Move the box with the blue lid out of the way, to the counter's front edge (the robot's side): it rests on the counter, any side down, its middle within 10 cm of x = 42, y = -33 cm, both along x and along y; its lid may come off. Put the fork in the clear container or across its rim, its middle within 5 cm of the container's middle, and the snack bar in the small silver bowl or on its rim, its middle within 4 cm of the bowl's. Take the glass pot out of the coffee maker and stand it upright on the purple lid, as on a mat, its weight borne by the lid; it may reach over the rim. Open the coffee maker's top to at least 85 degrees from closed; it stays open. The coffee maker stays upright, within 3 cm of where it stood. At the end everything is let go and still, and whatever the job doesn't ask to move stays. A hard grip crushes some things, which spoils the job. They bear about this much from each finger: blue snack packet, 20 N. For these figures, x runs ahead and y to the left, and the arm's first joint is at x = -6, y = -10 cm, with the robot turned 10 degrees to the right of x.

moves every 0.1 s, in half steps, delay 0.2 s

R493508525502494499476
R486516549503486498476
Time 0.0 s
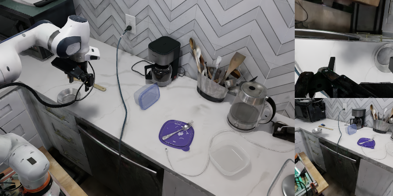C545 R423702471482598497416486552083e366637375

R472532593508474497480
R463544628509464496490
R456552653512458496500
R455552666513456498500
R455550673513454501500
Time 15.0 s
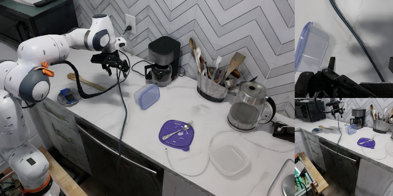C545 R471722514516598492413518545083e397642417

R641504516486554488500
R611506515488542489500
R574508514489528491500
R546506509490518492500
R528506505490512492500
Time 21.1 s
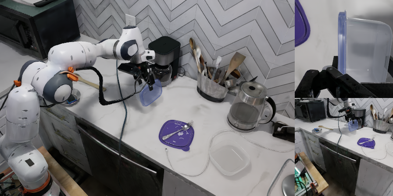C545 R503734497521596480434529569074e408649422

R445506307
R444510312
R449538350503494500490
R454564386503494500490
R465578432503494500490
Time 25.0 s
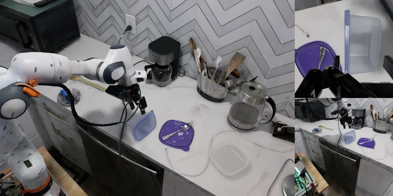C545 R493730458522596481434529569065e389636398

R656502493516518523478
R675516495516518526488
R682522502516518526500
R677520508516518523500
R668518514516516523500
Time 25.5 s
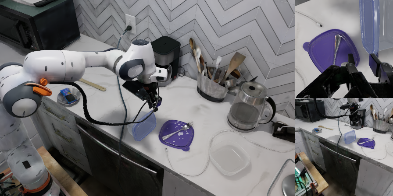C545 R514723454514598489441517579027e400639403

R648530516515512521500
R634540516515510519500
R596570518513504515500
R564592521509502513500
R534606520507498510500
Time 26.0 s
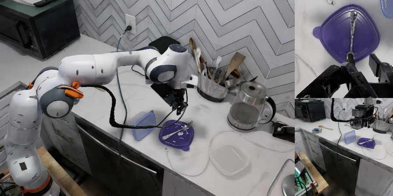C545 R540726451505600497450505586027e422652412

R519610523506498508500
R513608522506496505500
R507610520508496504500
R501610519508496504500
R499610516508498504500
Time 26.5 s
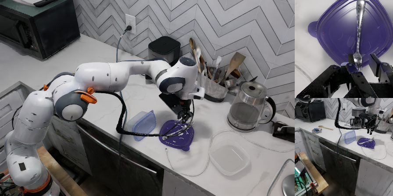C545 R546743452501600496451504587027e431660415

R497592517508498504500
R497576517510498503500
R497556517510498503500
R497544517510498503500
R496532515508498504500
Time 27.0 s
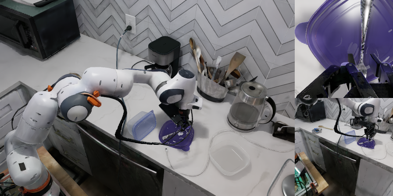C545 R546759452501600496450504587027e434664417

R499524516508498504500
R499522516508498504500
R499520516508498504500
R499520516508498504500
R499520516508498504500
R499518513507498503500
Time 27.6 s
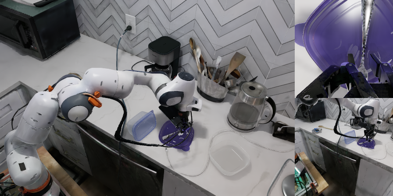C545 R546761452501600497450504587027e434664417

R503514508
R505506504
hold
R504496499
R503496500
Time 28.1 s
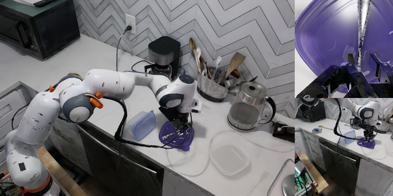C545 R546764454500600500450500586028e435665417

R501496502
R501496502
hold
hold
hold
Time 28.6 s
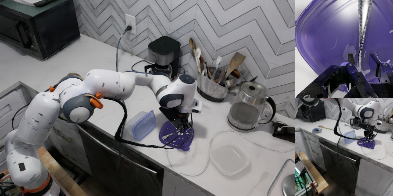C545 R546764454500600500450500586028e435665417

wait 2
R495500493500500500492
R491500487500500500492
R491500487500500500475
R489500488500500500480
R489500491500500500484
R490500492500500500492
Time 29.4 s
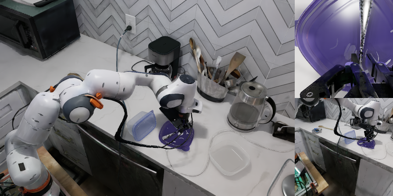C545 R546763453500600500450500586012e435665417

R488500494500500500493
R488502494500500500493
R490486492
R490470492
R501436487
R512402482
R525374473498496501493
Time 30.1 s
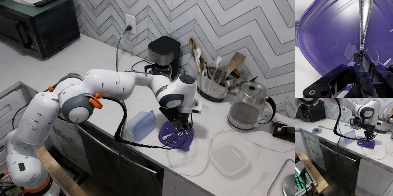C545 R546761453501600501450500587007e435664416

R538356466496494501493
R570374451490480490493
R597400437485468481493
R623442421478454472493
R637476414474444467493
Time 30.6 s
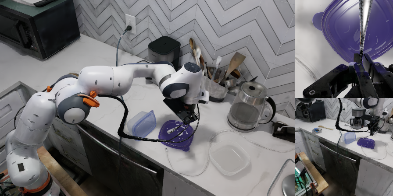C545 R552741448505600501445501584007e434662413

R652496413472440461493
R659506413471436459493
R660504415470436457493
R660498418472436456493
R642500430478442462493
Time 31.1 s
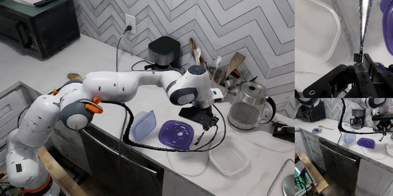C545 R578735430530595495421528555007e440666408

R622506444487450468493
R586520469502466482493
R556532490516478491493
R537538508526486499493
R528540515530490501493
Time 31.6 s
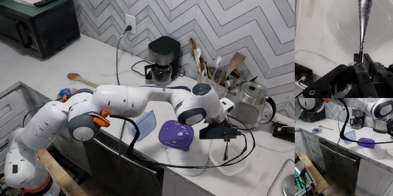C545 R595738418546589501416544530007e446672402

R523540516531492503493
R520542515533494501493
R519542513533496501493
R520544511531496503493
R519540509523496501493
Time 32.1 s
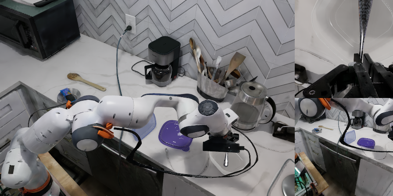C545 R596747419543588520413535534007e449676396

R519534509514498500493
R519520509508498497493
R518508512
R518500512
R517498510
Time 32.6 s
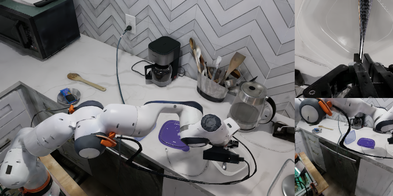C545 R596753419541587527412531536007e451679393

R517500507
R513502505
R510504503
R507502503
R503500500
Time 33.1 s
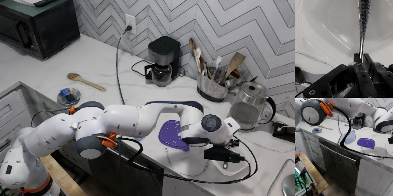C545 R598753420542586529412531536007e452681393

hold
hold
hold
R496500501
hold
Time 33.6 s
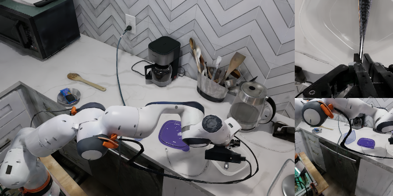C545 R599753420543586529412532536007e452682393

R496500501
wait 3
R497500500500500503515
R496500498500500503515
R496500498500500503514
R496500498500500503505
R487480492
R481462487
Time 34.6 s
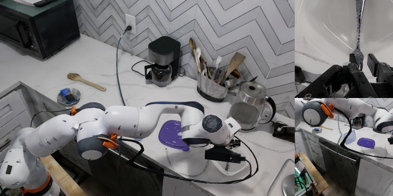C545 R599753420543586529412531536022e452682393

R464428476
R447402466
R416382478501502502478
R391370494504502502478
R368390539508504504481
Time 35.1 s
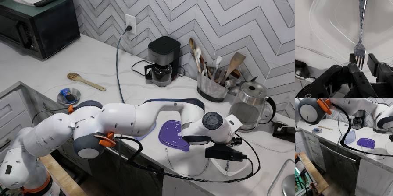C545 R597741417544585529413532537018e448674392

R354414578510504508491
R350444607511506509500
R355464621512510506500
R362474624512514504500
R370476621514516502500
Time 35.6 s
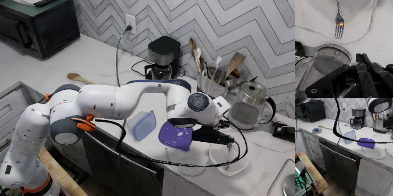C545 R578723432541584536412527539000e433656393

R373474618514516502500
R377470613513516501500
R378466612513516501500
R381464613514516500500
R382464614514518500500
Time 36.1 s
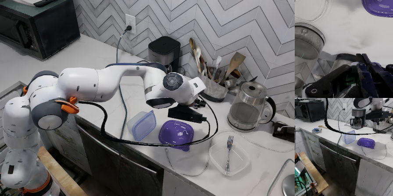C545 R557717458541581542413520546000e418646399

R385464615516518499500
R387464614516516499500
R388464612514516500500
R393464612514516500500
R395462612514516500500
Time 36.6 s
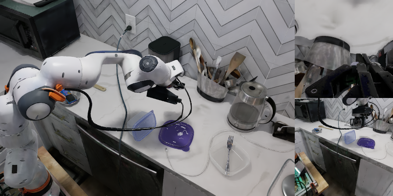C545 R539711482542578547416514552000e407641402

R397462611513516498500
R398462613513516498500
R399462614515516497500
R401462616515514497500
R405464613515514497500
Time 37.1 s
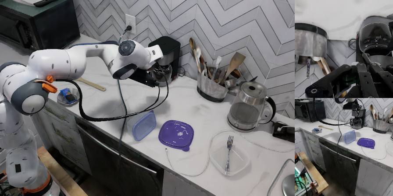C545 R519704506543574551419506559000e399639405

R410466609515512497500
R430470585512512496500
R450474564512510496500
R476480536509506496500
R495484518507504495500
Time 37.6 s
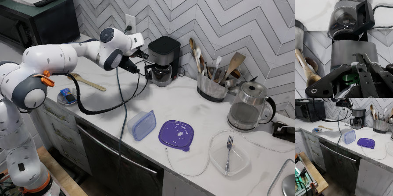C545 R501699528545571554423501564000e396639407

R503486508504504495500
R506488505504502495500
R506488505504502495500
R505490504
R505492504
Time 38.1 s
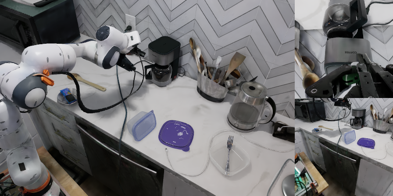C545 R499697530546570555424499565000e395639408

R504496502
hold
hold
hold
R498504501
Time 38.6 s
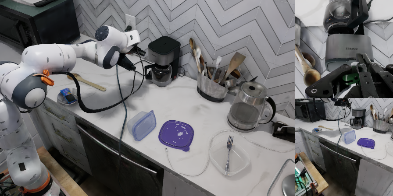C545 R500696531548568555424500566000e396639408

R498504501
R498504501
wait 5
R511518512
R523536523503500498500
R539558538505500497500
R551574552507500495500
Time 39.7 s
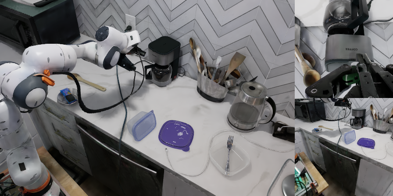C545 R500697531548568555424500565000e397639409

R556566559507500495500
R558550562506500498500
R553524555
R549504549
R540488540
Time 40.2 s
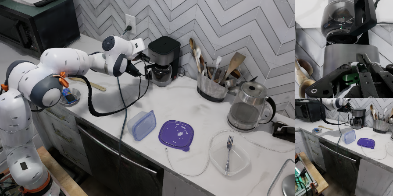C545 R508711539549565557424500565000e407645415

R537484535
R527476525
R520470515
R513464508
R510460503
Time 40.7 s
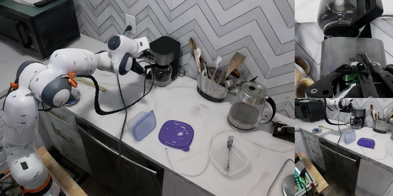C545 R512709544550563559424499565000e411648419

R507460503
R503458500
R504454502498500501500
R505448504500500500500
R512444511503500498500
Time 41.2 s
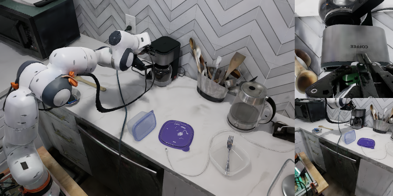C545 R514703545551563559425500566000e412648419

R519442516505500497500
R527438525507500493500
R536434534509498491500
R545436544512498489500
R556440551514498488500
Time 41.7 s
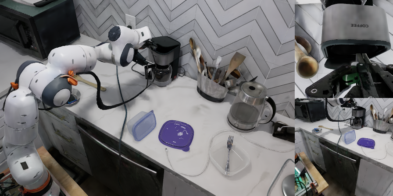C545 R516693548554558562425500566000e412649420

R563448558514498485500
R568452562514498485500
R571458567516500484500
R575462569516500484500
R578468573517500483500
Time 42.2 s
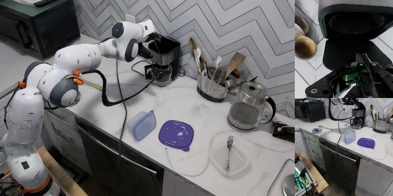C545 R523685555557550566424499566000e416654424

R578472573520500483500
R577478568519500485500
R574482563517500486500
R567484553514502488500
R561482545511502488500
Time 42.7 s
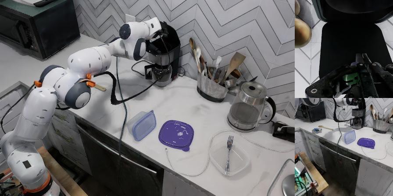C545 R533682566560539570424499565000e424666433

R546484531508502490500
R534486518504500492500
R526488506
R522486500
R517488496
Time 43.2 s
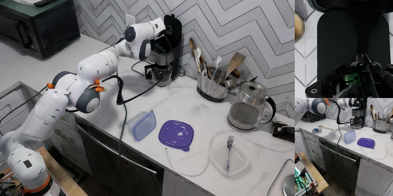C545 R539681573561531572424499565000e429679441

R514490495
R511494495
R509498496
R507500495
R505502497
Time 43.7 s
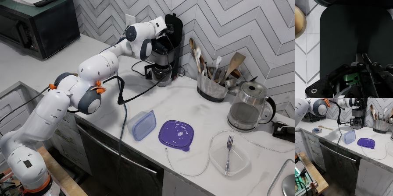C545 R541679573562530572424500565000e430682441

R503502498
hold
hold
hold
hold
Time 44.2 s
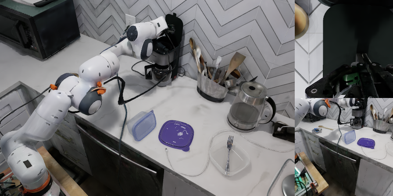C545 R542679572562531572424500565000e431683441

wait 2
R480502482492500506500
R461502466485500513500
R437506444476504522540
R414506423471506528540
R383520403470518531540
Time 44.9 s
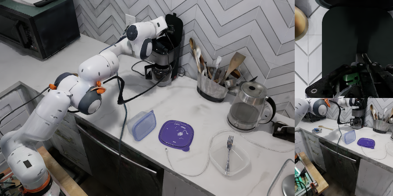C545 R540680572561535571424500565003e428677440

R360538388472530534540
R344558375474540533540
R333568363474548533540
R333570353477550533535
R336568349479552532526
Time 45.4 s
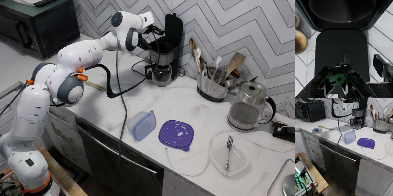C545 R521683564561554559431498573045e415659433

R345568352482552530516
R354570361482550527507
R398588393488548521500
R443604423490544514500
R501622460495540506500
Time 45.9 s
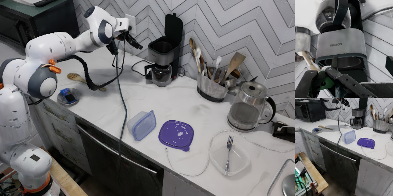C545 R492695546560573531455499589075e398645423

R545632491498536501500
R571630511500532497500
R583624525503528493500
R579594530504520492500
R569566529506512491500
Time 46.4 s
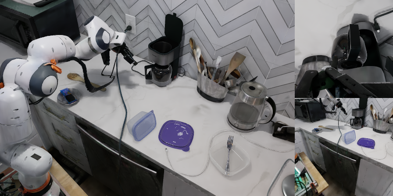C545 R489718541559579514475501597075e397647426

R562542525506506491500
R557528519508504490500
R556524514508504490500
R557528511507502493500
R554528511507502493500
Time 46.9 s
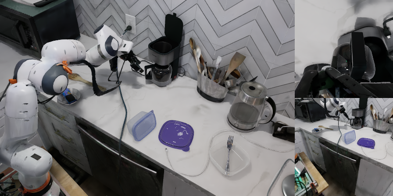C545 R498732544560579510481502598075e403655436

R550526512507502493500
R545522512507502493500
R540518511505502494500
R533510509505500494500
R527502508505500494500
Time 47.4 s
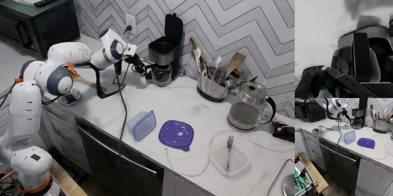C545 R504738545561579510481502598075e406658439

R523498506507500493500
R521494505505500494500
R519494503505500494500
R518494502505500494500
R517496500505502494500
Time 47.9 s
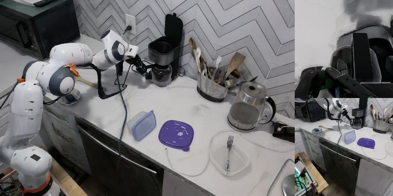C545 R505739546561579510481502598075e407660440

R512500499
R504502499
hold
hold
hold
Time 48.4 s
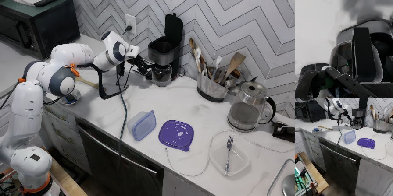C545 R508739546563576512482500598075e407660441

hold
hold
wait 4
R497498500498498501460
R497498500498500501460
R499500498498500501460
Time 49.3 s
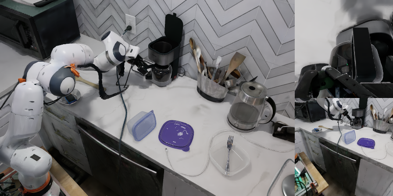C545 R508739546563576512482500598074e407660441

R499500498498500501460
R499500498498500501460
R499500498498500501460
R499500498498500501468
R500500497498500501472
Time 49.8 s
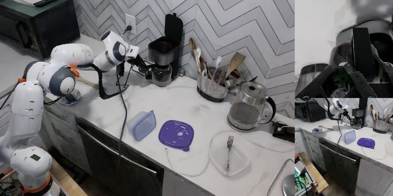C545 R508739546563576512482500598030e407660441

R497492495498500501472
R493484493498500501472
R478478486498502501490
R463472479500504500490
R438472468500510500490
R420476456501516502490
